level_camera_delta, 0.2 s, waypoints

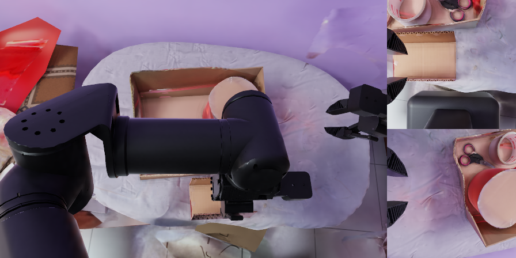R 396 682 281, -31 92 25, 16 -21 97, 35. L 143 734 101, 3 100 1, 3 1 -100, 33. Camera 850, 9 94 34, 100 -10 0

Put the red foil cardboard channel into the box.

R500500500500500500499 L504505482499499501499
